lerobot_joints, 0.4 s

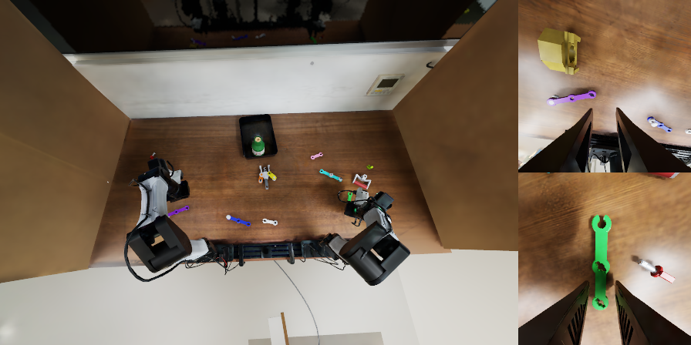R joints -50 78 28 -25 -8 -29, 171 -407 20, 27 -10 -96, -32 -95 1, 34. L joints 26 89 63 -63 1 11, 242 362 112, 1 -1 -100, 26 -96 1, 31. Camera 28 26 910, 37 0 -93, -4 -100 -1
{"right_j1.pos": -49.9, "right_j2.pos": 78.2, "right_j3.pos": 27.7, "right_j4.pos": -25.0, "right_j5.pos": -7.9, "right_j6.pos": -28.6, "right_grip.pos": 35, "left_j1.pos": 26.0, "left_j2.pos": 89.3, "left_j3.pos": 63.3, "left_j4.pos": -63.0, "left_j5.pos": 0.8, "left_j6.pos": 10.9, "left_grip.pos": 32}

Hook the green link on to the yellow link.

{"right_j1.pos": -48.9, "right_j2.pos": 79.1, "right_j3.pos": 27.7, "right_j4.pos": -25.0, "right_j5.pos": -7.4, "right_j6.pos": -27.6, "right_grip.pos": 34, "left_j1.pos": 26.0, "left_j2.pos": 89.3, "left_j3.pos": 63.3, "left_j4.pos": -63.0, "left_j5.pos": 0.8, "left_j6.pos": 10.9, "left_grip.pos": 32}
